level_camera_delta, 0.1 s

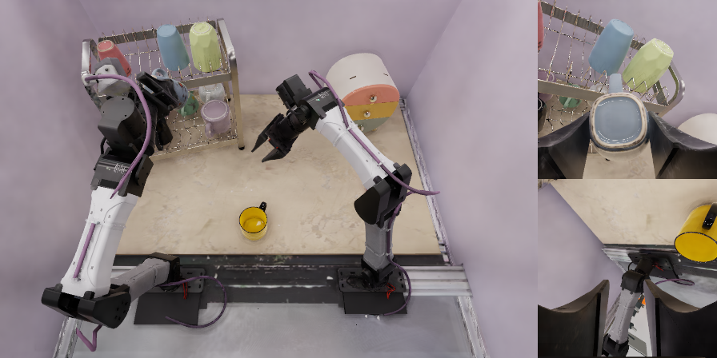R -17 696 472, -55 83 8, 70 51 -50, 36. L -255 500 521, -12 -2 99, 88 -47 9, 56. Camera 954, 1 87 49, 100 -1 0

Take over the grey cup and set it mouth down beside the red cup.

R493535459525477467501 L466463512493502539460
